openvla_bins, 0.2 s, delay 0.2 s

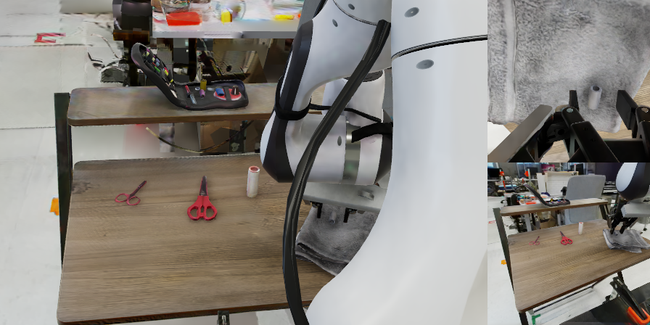R 164 92 1097, 1 66 75, -97 -16 16, 44. Camera 704, 5 -84 -54

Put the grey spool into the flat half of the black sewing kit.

128 130 129 128 128 128 127
